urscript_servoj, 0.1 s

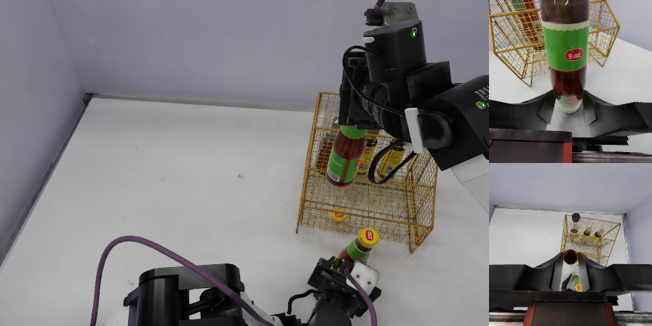R joints 35 89 112 -56 27 16, 358 -135 377, 88 6 -48, 7 -100 1, 31. L joints -79 133 65 62 -54 0, 241 -170 51, 91 -40 -5, -40 -91 -8, 54. Camera -107 -1 777, 64 7 -77, 10 -100 0
servoj([0.6087, 1.5542, 1.9585, -0.9767, 0.4798, 0.2796]) # right
rq_move(162) # right
servoj([-1.3742, 2.3126, 1.1260, 1.0846, -0.9478, -0.0035]) # left
rq_move(93) # left

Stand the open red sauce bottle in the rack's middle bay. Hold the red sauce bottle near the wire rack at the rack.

servoj([0.6098, 1.5536, 1.9497, -0.9807, 0.4801, 0.2814]) # right
rq_move(255) # right
servoj([-1.3885, 2.3433, 1.1476, 1.1665, -0.9557, -0.0044]) # left
rq_move(216) # left
